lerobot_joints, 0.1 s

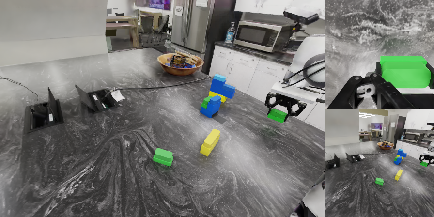R joints -28 -39 -11 -165 -11 126 69, 244 -198 41, -2 -1 -100, 98 -18 -2, 63. Camera 382 576 464, 43 -69 -57, -83 -55 4
{"j1.pos": -27.7, "j2.pos": -38.8, "j3.pos": -11.5, "j4.pos": -164.6, "j5.pos": -10.9, "j6.pos": 126.0, "j7.pos": 68.5, "grip.pos": 71}

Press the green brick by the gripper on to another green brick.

{"j1.pos": -20.6, "j2.pos": -35.4, "j3.pos": -11.7, "j4.pos": -157.8, "j5.pos": -8.5, "j6.pos": 123.4, "j7.pos": 61.1, "grip.pos": 26}
